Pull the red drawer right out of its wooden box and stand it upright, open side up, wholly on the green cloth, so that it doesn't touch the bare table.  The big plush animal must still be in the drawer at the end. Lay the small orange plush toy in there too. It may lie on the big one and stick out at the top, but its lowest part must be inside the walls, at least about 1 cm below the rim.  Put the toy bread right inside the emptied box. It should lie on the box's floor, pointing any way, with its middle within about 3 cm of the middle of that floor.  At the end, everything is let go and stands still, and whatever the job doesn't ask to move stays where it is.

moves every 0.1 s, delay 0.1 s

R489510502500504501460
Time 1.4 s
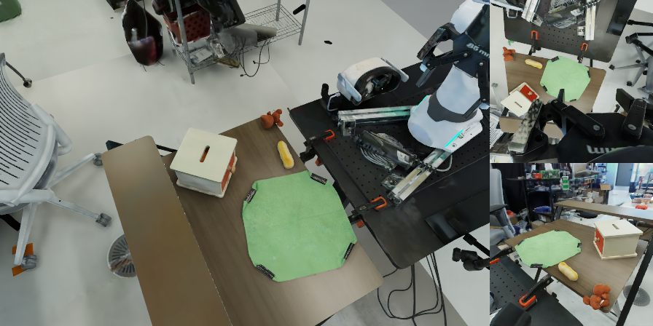C560 R580603341490599492562500422088e682544420

R478520504499507502460
R467529506499511503461
R461534508499513503471
R459535509499514503482
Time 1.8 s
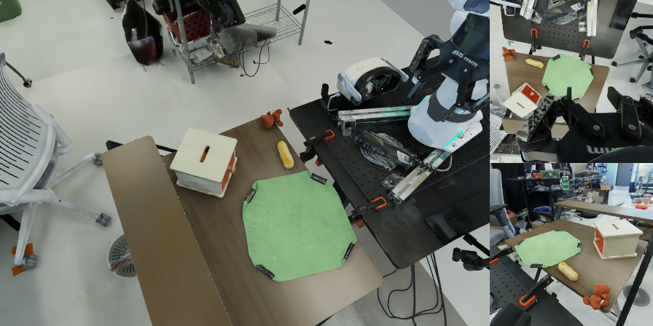C560 R574610341488599491557500418055e680542417

R468526507500511503492
R468525507500511503500
R466526507500512503500
R462529508500513504500
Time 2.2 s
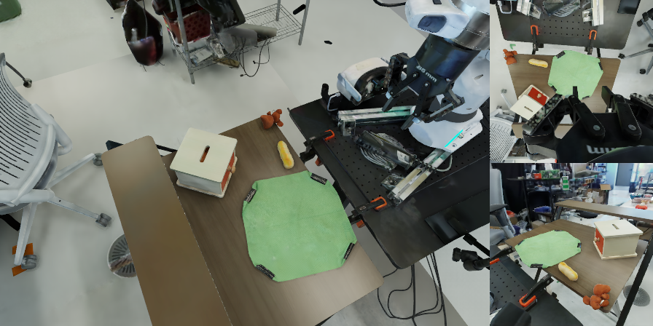C560 R565618343485599491548500412047e676539412

R469524507500511503500
R468526507500511503500
R466527506500512504500
R462530507500513504500
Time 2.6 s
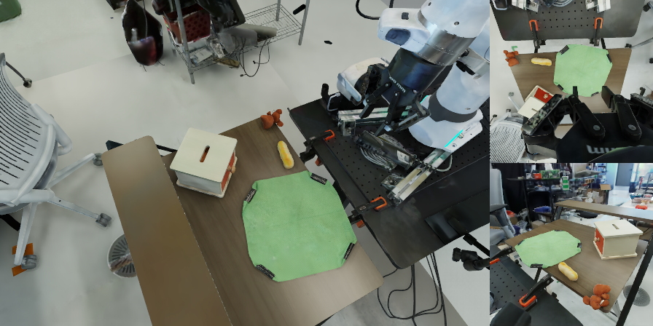C560 R555627345481598492537499407047e669535406

R470525506500510503500
R469526506501511503500
R466527506500512504500
R462530507500513504500
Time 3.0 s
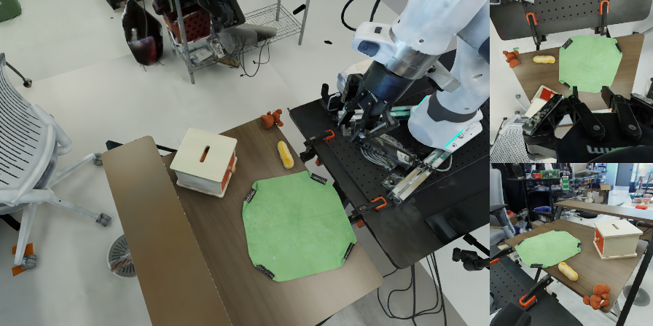C560 R546635347478597493527499404047e661531401

R470525505500510503500
R469527505501510503500
R466527504501511503500
R461529504501513504500
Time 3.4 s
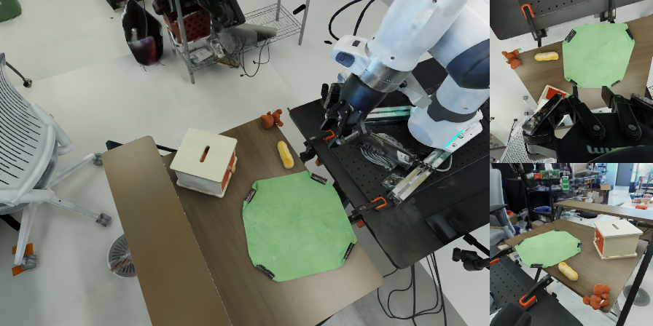C560 R538643349475597495517500402047e651529396

R467523503501510503500
R465525502501510502500
R462526502500511503500
R458529503500513504500
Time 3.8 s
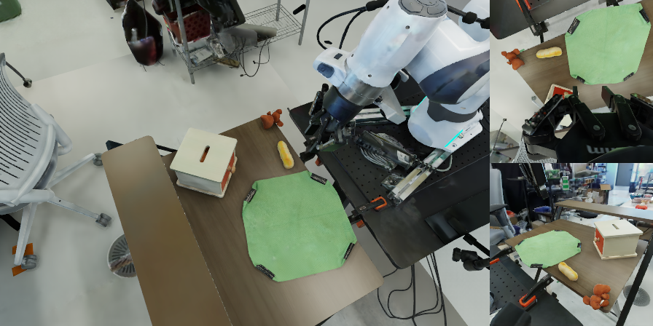C560 R529651351472596499507501400047e640529391

R465524501500510503500
R465527501499510502500
R463527500499511503500
R459529502499513503500
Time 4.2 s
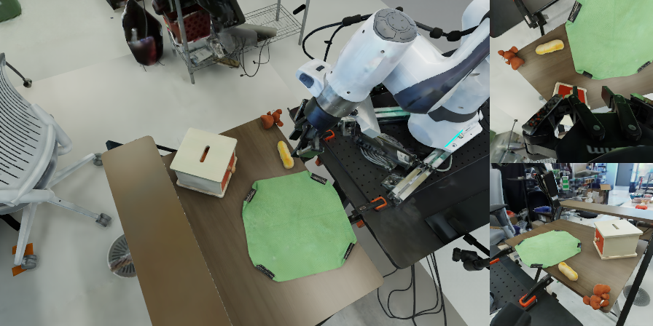C560 R521659353469595503497502400047e627530389

R465524500499510503500
R464526500499510503500
R462528500499511503500
R459529502499512504500
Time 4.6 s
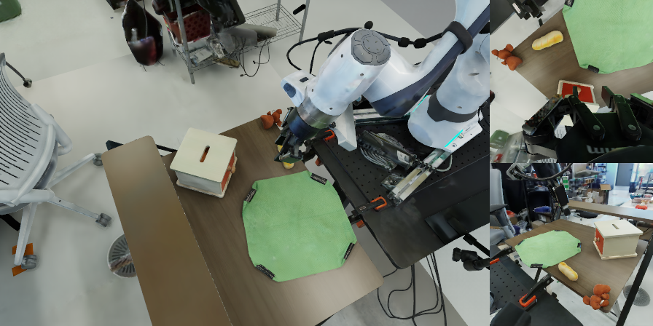C560 R514665354468595506488502401047e615533389

R464525502499510503500
R467524501499509503500
R471520499499508503500
R474517497499507503500
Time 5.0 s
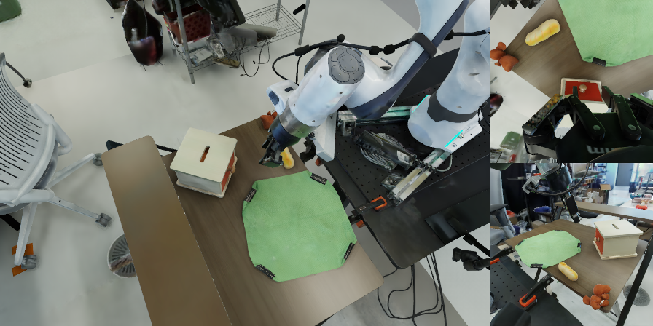C560 R505673356467594509479502402047e605537389

R477514497499506503500
R480511497499505502500
R483508498499504502500
R485506498500503502500
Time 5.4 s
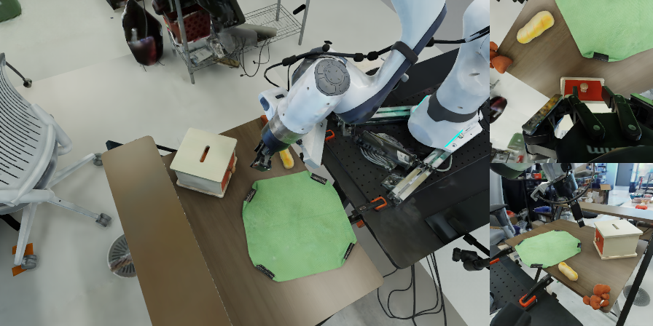C560 R501677356467594510474501404047e599540388

R487505499500503502500
R487505499500503502500
R487506499500503502500
R488505499500503502500
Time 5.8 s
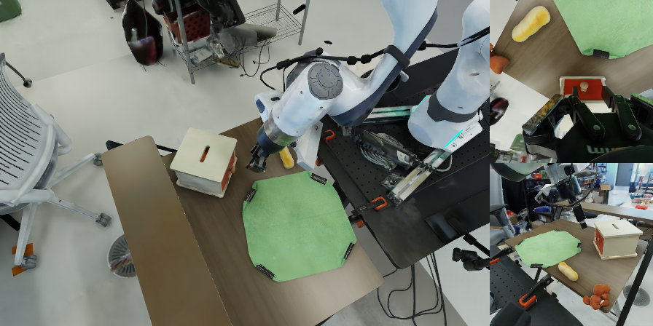C560 R498678356466594510471500404047e596542388

R490504499501502502500
R492502498
R494500498
R495499499
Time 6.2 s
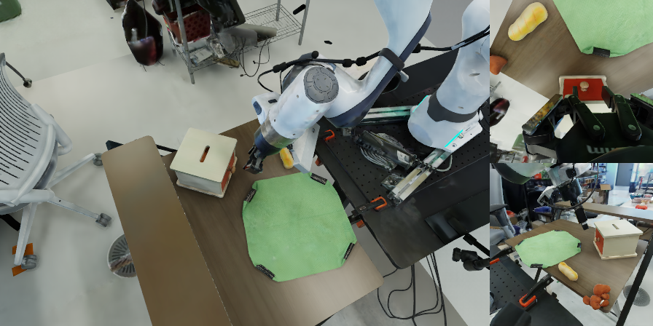C560 R497680356466593511470500404047e595543387

R495499500
R496499500
R498500500
hold
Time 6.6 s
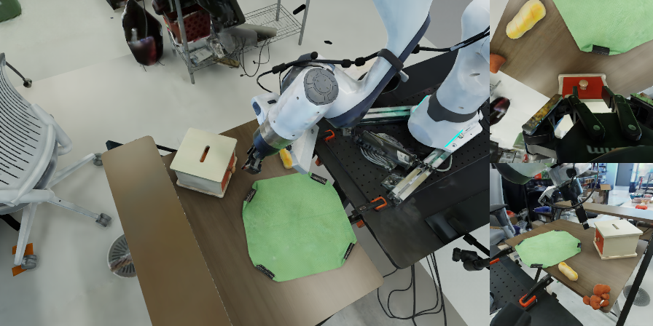C560 R496679356465593511470500405047e595543387

hold
hold
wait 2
R494511503
R487523505
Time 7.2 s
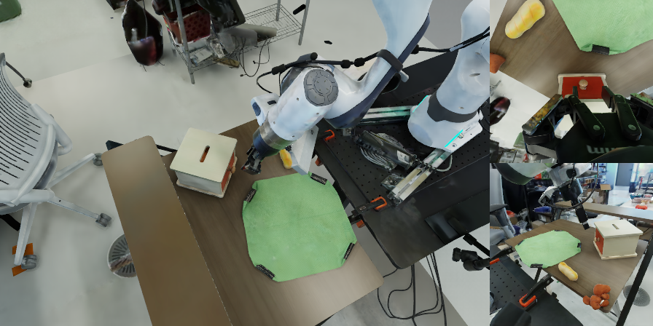C560 R496680357465593512470501405047e593545386

R481534506
R478538504
R478537501
R483527498
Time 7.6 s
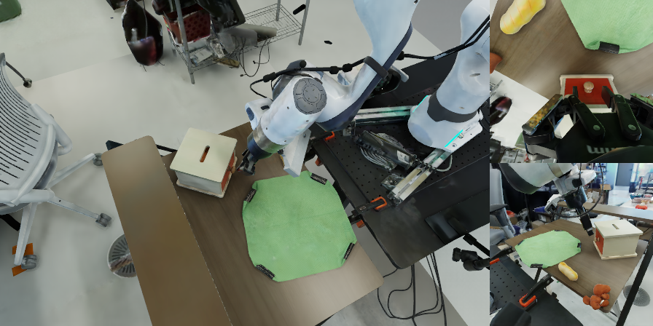C560 R492689359466593514469503405047e588549385

R485522497497499501500
R487517496497499501500
R489514497
R491512498
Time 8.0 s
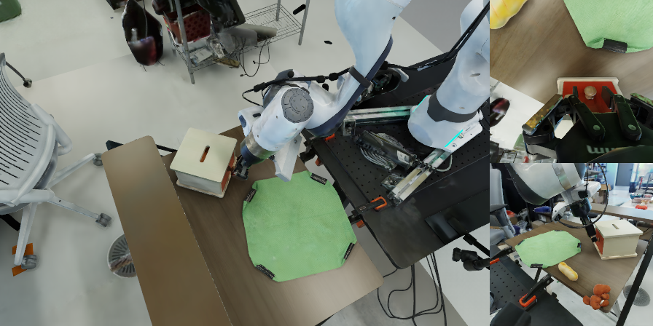C560 R488695360466593513469502405047e582554384

R493509497
R494508497
R494508497
R494508497
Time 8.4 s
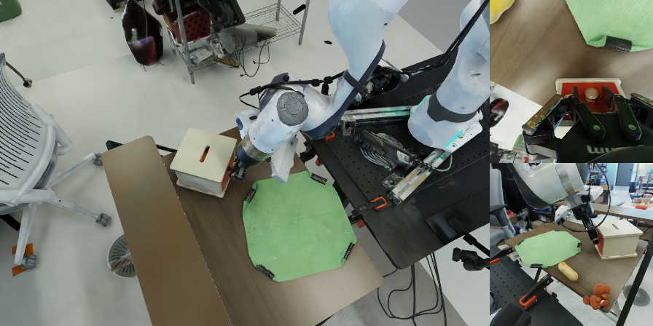C560 R486698360465593513470502405047e580557384

R494509498
R495507497
R497505497
R498503496
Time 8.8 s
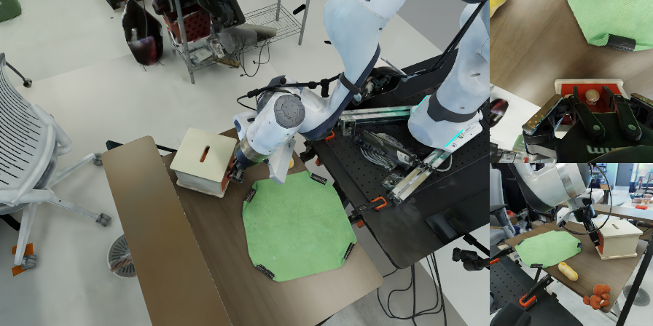C560 R485700360466593513470502405047e579558383

R498501496
R499500497
R499500497
R500500498
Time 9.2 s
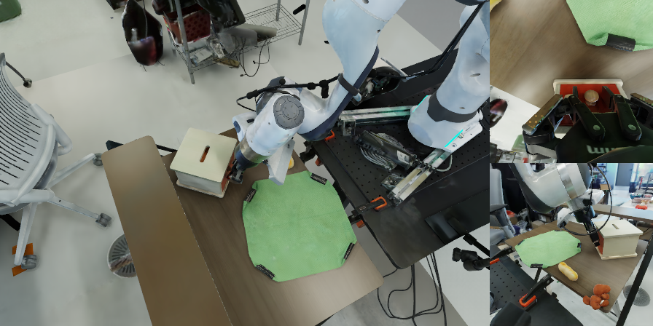C560 R485700360465593512470501405047e578559383

hold
hold
hold
hold
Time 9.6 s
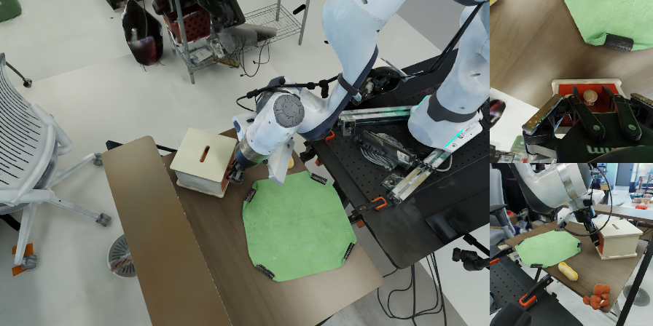C560 R485700359465593511470500405047e578559383

hold
R501500500500500500460
R501500500500500500460
R501500501500500500460
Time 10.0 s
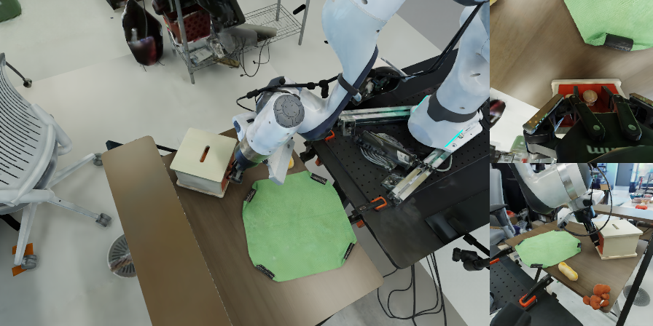C560 R485700359465593511470500405029e578559383

R501500501500500500465
R501500500500500500475
R501500500500500500475
R501500500500500500475
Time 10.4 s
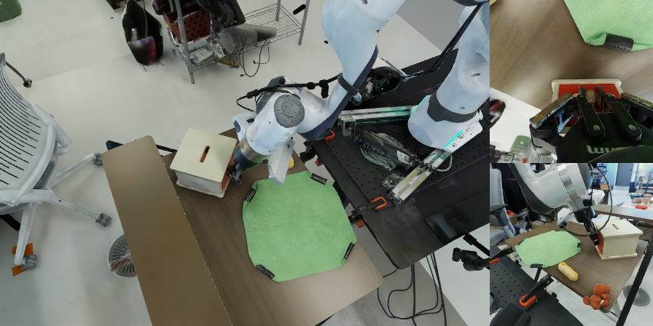C560 R485700360464593511470500405024e579558383

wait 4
R513496498
R525493496
R539491492
R549489489
R540489492
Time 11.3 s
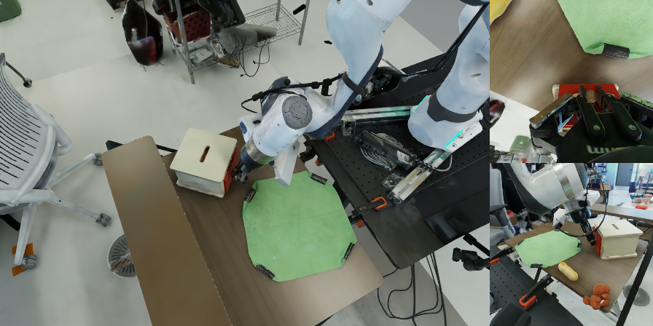C560 R492700357464593510471499404024e581556381

R540486492
R540483491
R530483494
R534482493
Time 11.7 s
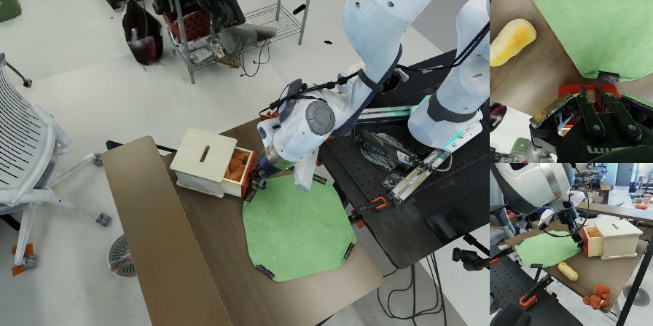C560 R504700354466593510470500404024e586552378

R536481492
R529483494
R532482492
R532481492
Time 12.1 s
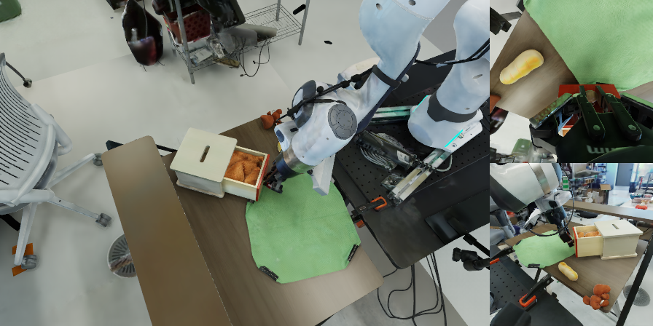C560 R513699351466594510470500404024e590549376

R526482494
R522468495
R517456496502501502490
R512452498502501503490
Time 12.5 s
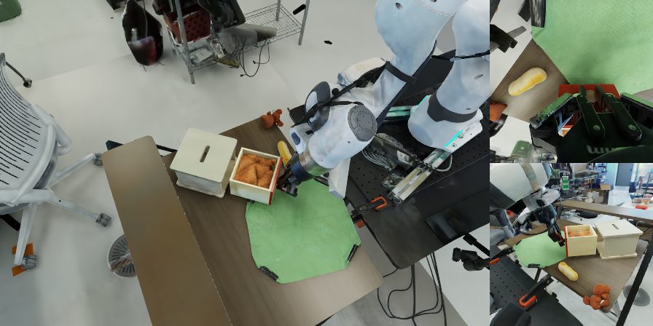C560 R521696347466594509470498405024e596545376

R510454499503500502490
R508465502503499502490
R505476505503499501490
R503484506503499500490
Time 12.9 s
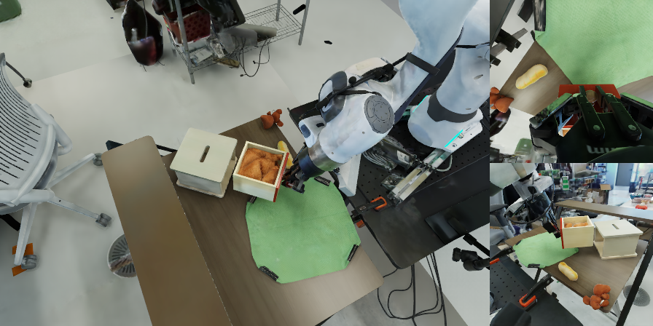C560 R523687346464593509469497405024e602540379

R501489505503499500490
R499490504503499500490
R498490504503499500490
R498490503503498501490
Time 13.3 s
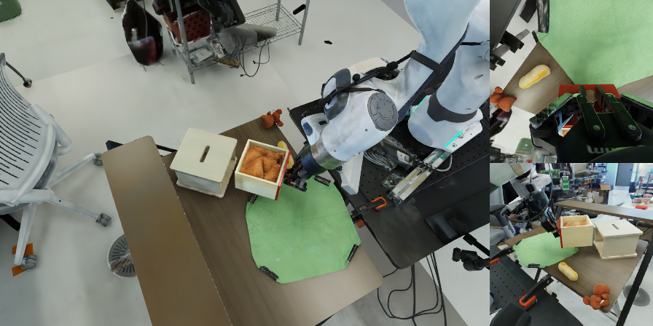C560 R524686347465593510469499405024e604539380

R499492502
R500495502
R500498502
hold
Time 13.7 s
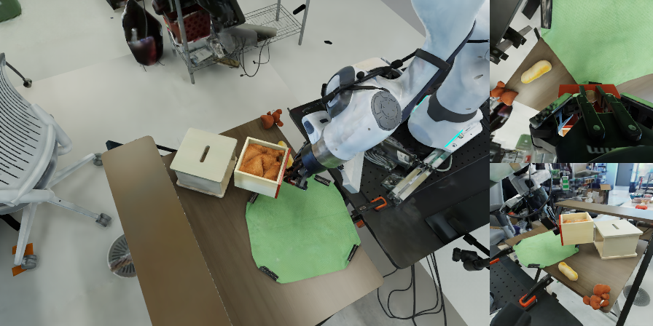C560 R524684347464593511470500405024e606538380

R499502501
R499502500
R499502499
R499502498
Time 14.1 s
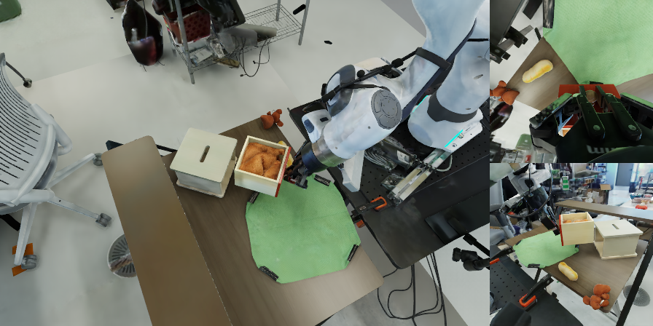C560 R524684348464593512470500405024e606538381

R499502499
R499502499
R499502499
R499502499
R506503492500496499490
R513504484500492499490
R523505474499486499490
R530506467499481499490
R526505472499484499490
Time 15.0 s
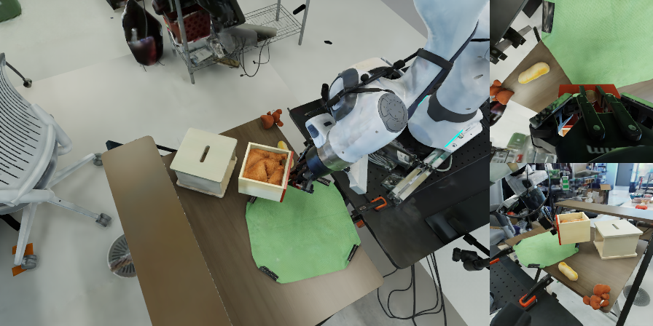C560 R528685342463593508482501402024e606538380

R528504471499484499490
R530503468499482499490
R525502473499485499490
R528502471499485499490
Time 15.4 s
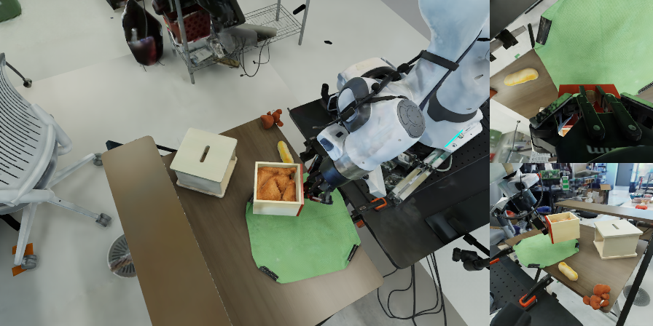C560 R536687334464593502499501400024e607537378

R530503469499485499490
R531503468499485499490
R533505465499483498490
R533507465499481498490
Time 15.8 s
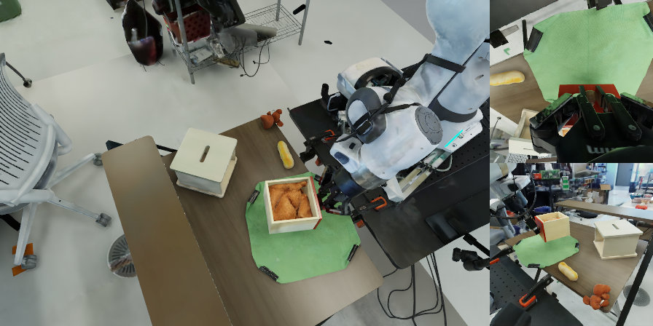C560 R544687326465593496515502401024e608538376

R526507472499485498490
R520514479499489498490
R514519483499492499490
R511522484498495499490
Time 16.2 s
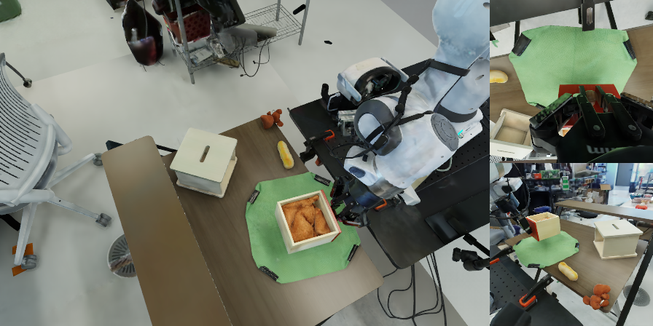C560 R552691320466594492531502405024e607539373

R507523484498498499490
R503522485
R501519487
R500517489
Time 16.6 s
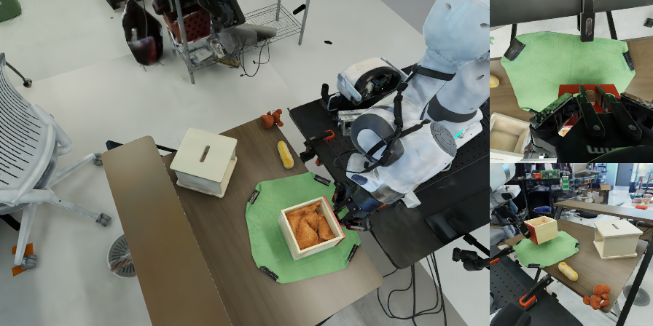C560 R553696319467594491533502406024e603542371

R500512490
R499511491
R499510492
R499511493
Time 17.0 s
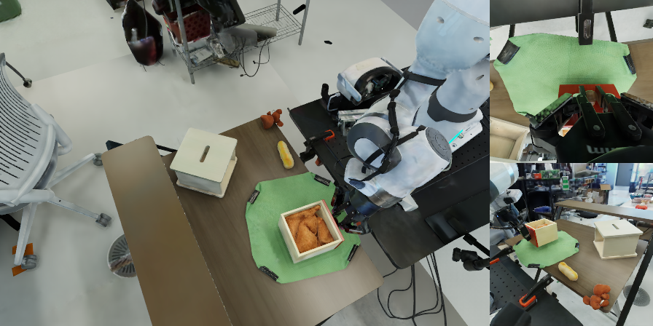C560 R553698318467594490533502406024e601544369

R499511493
R499509494
R498507495
R498505495
